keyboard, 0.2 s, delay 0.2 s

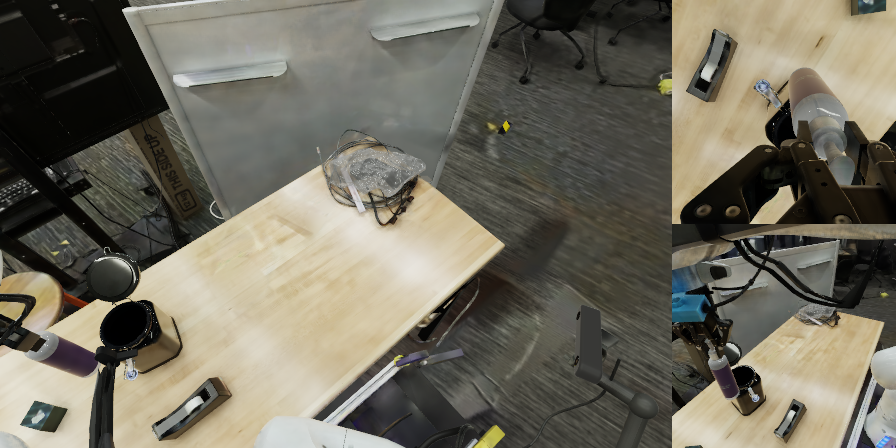R -495 590 165, 1 100 -1, -93 2 37, 27. Camera 946, 0 84 54, 100 0 0

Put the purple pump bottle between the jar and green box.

> a17 f22 s3 x27
